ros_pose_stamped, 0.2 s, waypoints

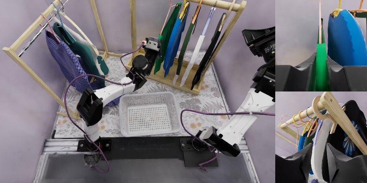R 285 -377 564, 100 1 8, 6 -76 -65, 29. L 424 -69 421, 84 -37 40, -42 -91 3, 14. Camera -191 30 943, 52 2 -86, 0 -100 -2
right_pose: {position: {x: 0.2851, y: -0.3770, z: 0.5638}, orientation: {x: -0.638, y: 0.233, z: -0.688, w: 0.256}}
right_gripper: {position: 0.0292}
left_pose: {position: {x: 0.4241, y: -0.0686, z: 0.4206}, orientation: {x: 0.540, y: -0.106, z: 0.814, w: 0.186}}
left_gripper: {position: 0.0140}

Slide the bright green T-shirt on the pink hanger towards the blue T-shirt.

right_pose: {position: {x: 0.2850, y: -0.3771, z: 0.5637}, orientation: {x: -0.639, y: 0.233, z: -0.688, w: 0.252}}
right_gripper: {position: 0.0297}
left_pose: {position: {x: 0.4322, y: -0.0788, z: 0.3868}, orientation: {x: 0.557, y: -0.118, z: 0.805, w: 0.167}}
left_gripper: {position: 0.0000}
